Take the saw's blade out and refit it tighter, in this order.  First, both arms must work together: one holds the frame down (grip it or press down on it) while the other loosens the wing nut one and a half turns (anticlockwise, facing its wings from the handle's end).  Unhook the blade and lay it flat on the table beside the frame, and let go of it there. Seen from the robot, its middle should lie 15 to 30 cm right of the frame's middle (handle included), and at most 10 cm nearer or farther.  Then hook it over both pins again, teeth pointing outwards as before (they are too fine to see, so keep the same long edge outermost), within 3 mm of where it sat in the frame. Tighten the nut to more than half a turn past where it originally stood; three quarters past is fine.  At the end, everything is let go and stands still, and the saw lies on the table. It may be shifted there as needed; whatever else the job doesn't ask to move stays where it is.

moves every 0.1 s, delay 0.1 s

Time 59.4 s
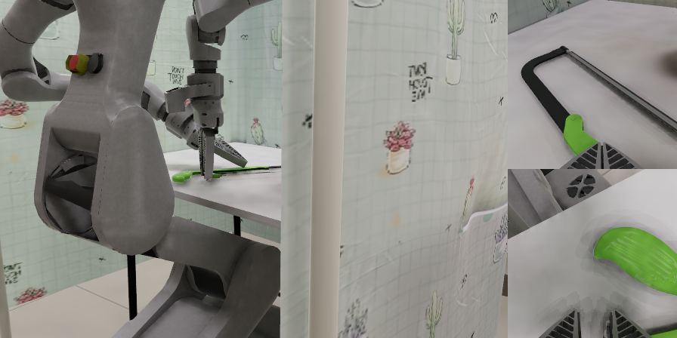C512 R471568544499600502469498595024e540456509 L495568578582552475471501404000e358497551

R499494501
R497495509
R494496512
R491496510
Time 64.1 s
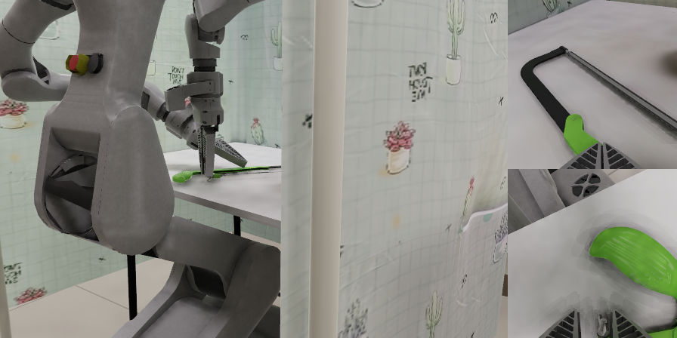C512 R471567545500600500465500594025e538454510 L495568579582552476471501404000e358497551

R501500496 L499502500
R501500496 L499502500
R502500496 L499502500
R502500495 L499502500
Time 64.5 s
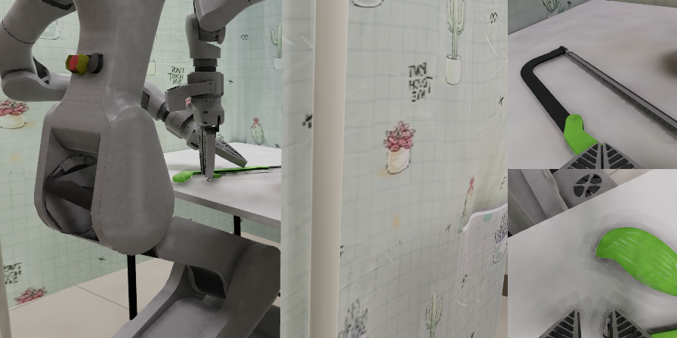C512 R471567544500600500465500594025e539454510 L495568579582552476471501404000e358497551

R502500495 L499502500
R502501495 L499502500
R502501495 L499502500
R502502495 L499502500
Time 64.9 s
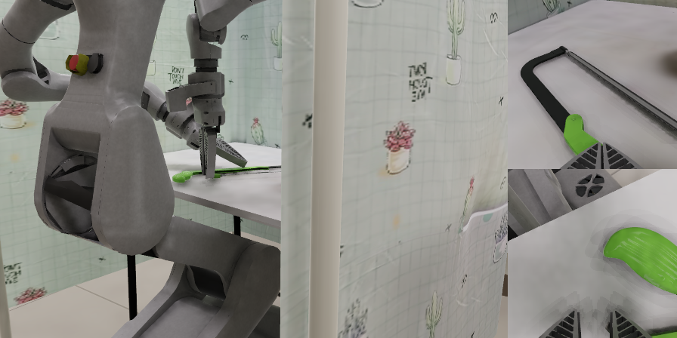C512 R472567542500600500465500594025e540454509 L495568579582552476471501404000e358497551

R501501496 L499502500
R501501497 L499502500
R501497498 L499502500
R501493498 L499502500
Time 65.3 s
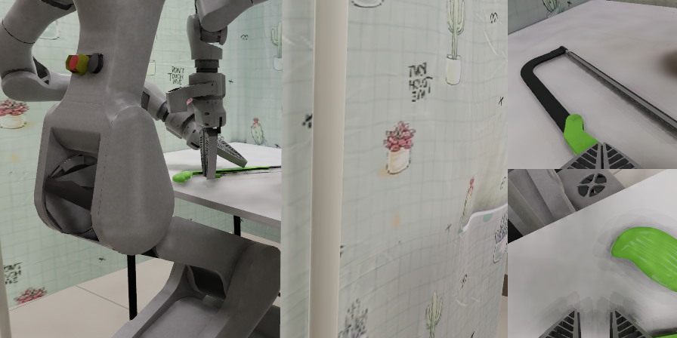C512 R473567541500600500465500594025e541454509 L495568579582552476471501404000e358497551

R497493507 L499502500
R495495515 L499502500
R493496515 L499502500
R491496512 L499502500
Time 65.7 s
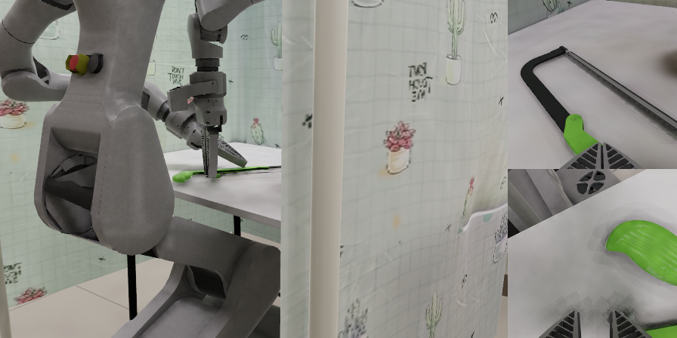C512 R473567543501600499468501595025e540454509 L495568579582552476471501404000e358497551

R491496511501497502500 L499502500
R491497510501497502500 L499502500
R492497508 L499502500
R493496508 L499502500
